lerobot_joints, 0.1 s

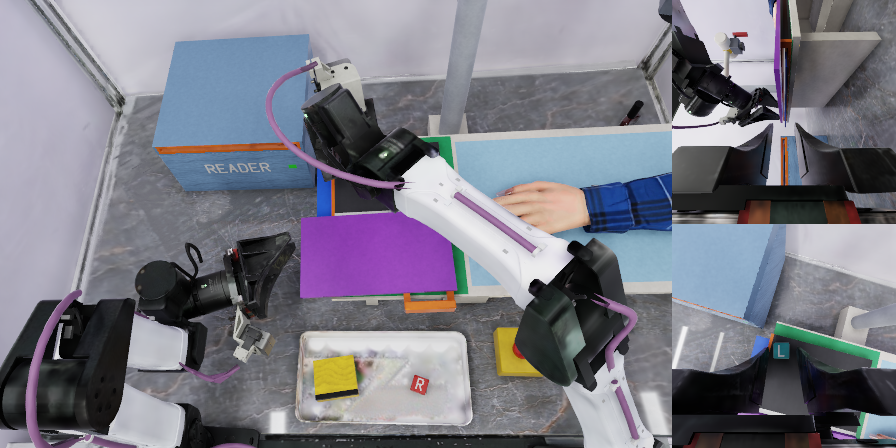R joints 45 128 120 -35 21 17, 447 78 173, 74 25 -63, 33 -94 1, 44. L joints 3 93 10 83 73 91, 288 165 146, 34 -94 0, 0 0 -100, 31. Camera -4 4 835, 43 11 -89, 6 -99 -10
{"right_j1.pos": 45.2, "right_j2.pos": 127.8, "right_j3.pos": 120.2, "right_j4.pos": -34.6, "right_j5.pos": 20.5, "right_j6.pos": 16.6, "right_grip.pos": 54, "left_j1.pos": 2.5, "left_j2.pos": 93.4, "left_j3.pos": 9.8, "left_j4.pos": 83.0, "left_j5.pos": 72.7, "left_j6.pos": 91.2, "left_grip.pos": 39}

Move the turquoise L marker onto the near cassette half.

{"right_j1.pos": 45.2, "right_j2.pos": 127.1, "right_j3.pos": 118.0, "right_j4.pos": -30.9, "right_j5.pos": 20.7, "right_j6.pos": 16.4, "right_grip.pos": 53, "left_j1.pos": 2.5, "left_j2.pos": 93.4, "left_j3.pos": 9.8, "left_j4.pos": 83.0, "left_j5.pos": 72.7, "left_j6.pos": 91.2, "left_grip.pos": 39}
